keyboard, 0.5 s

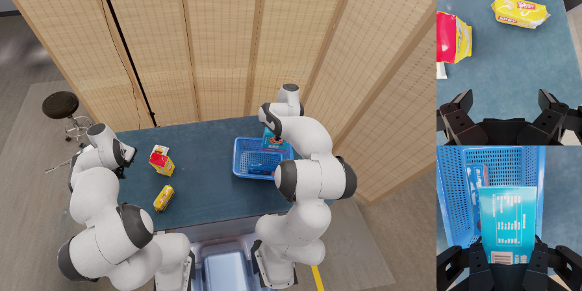R 294 998 719, 2 100 -3, 13 3 99, 45. L -471 989 515, 0 100 1, -24 1 -97, 85. Camera 1261, -2 84 55, 100 2 0

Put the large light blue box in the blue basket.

R> x41
